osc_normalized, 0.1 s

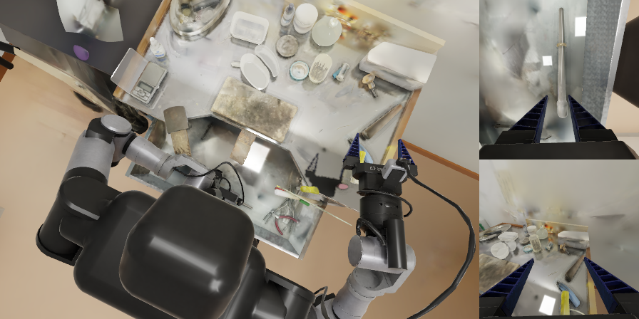R 441 -311 202, 93 28 -25, 29 -96 2, 103. L 153 40 -179, 3 -14 -99, -100 3 -4, 44. Camera 172 -51 968, 10 4 -99, 43 -90 0

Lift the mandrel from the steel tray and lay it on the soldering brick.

[0.000, 0.000, 0.000, 0.000, 0.000, 0.000, -1.00, -0.003, -0.012, -0.059, -0.006, 0.010, -0.004, 0.16]
